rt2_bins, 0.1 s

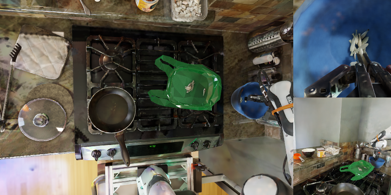R 433 -507 59, -2 2 -100, 14 99 1, 6. Camera 452 209 770, -1 -21 -98, 0 -98 21

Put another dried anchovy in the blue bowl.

0 128 128 126 128 128 128 255
